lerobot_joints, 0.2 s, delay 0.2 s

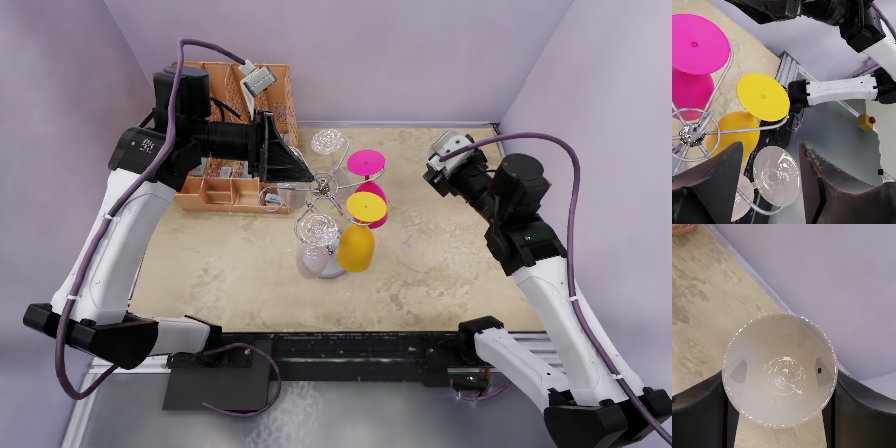R joints 13 52 54 -10 -14 -38, 327 -204 345, 88 45 -14, 44 -68 58, 51. L joints -19 79 97 -46 63 -14, 231 61 425, 9 -97 -22, -76 -21 61, 40. Camera -112 11 856, 48 -1 -87, -1 -100 0
{"right_j1.pos": 13.4, "right_j2.pos": 52.3, "right_j3.pos": 54.3, "right_j4.pos": -10.0, "right_j5.pos": -13.6, "right_j6.pos": -37.5, "right_grip.pos": 57, "left_j1.pos": -18.8, "left_j2.pos": 79.1, "left_j3.pos": 97.3, "left_j4.pos": -46.1, "left_j5.pos": 62.8, "left_j6.pos": -13.5, "left_grip.pos": 45}

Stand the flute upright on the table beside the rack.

{"right_j1.pos": 3.6, "right_j2.pos": 59.5, "right_j3.pos": 51.4, "right_j4.pos": -5.9, "right_j5.pos": -20.2, "right_j6.pos": -26.2, "right_grip.pos": 43, "left_j1.pos": -17.2, "left_j2.pos": 84.7, "left_j3.pos": 105.8, "left_j4.pos": -58.4, "left_j5.pos": 64.5, "left_j6.pos": 8.4, "left_grip.pos": 45}
